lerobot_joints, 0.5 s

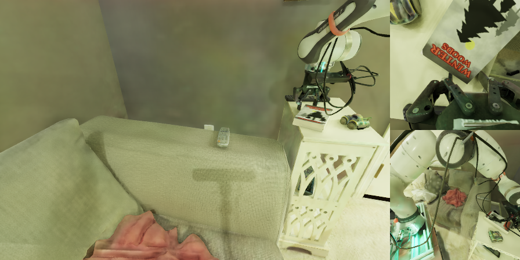R joints -19 53 -13 -79 13 132 6, 643 -349 16, -1 -1 -100, 64 77 -1, 61. Camera 288 502 391, 71 -48 -51, -58 -81 -5
{"j1.pos": -18.8, "j2.pos": 52.9, "j3.pos": -12.6, "j4.pos": -78.5, "j5.pos": 12.6, "j6.pos": 131.9, "j7.pos": 5.8, "grip.pos": 70}

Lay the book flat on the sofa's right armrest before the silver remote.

{"j1.pos": -20.1, "j2.pos": 48.8, "j3.pos": -8.7, "j4.pos": -85.4, "j5.pos": 9.4, "j6.pos": 135.7, "j7.pos": -10.9, "grip.pos": 71}
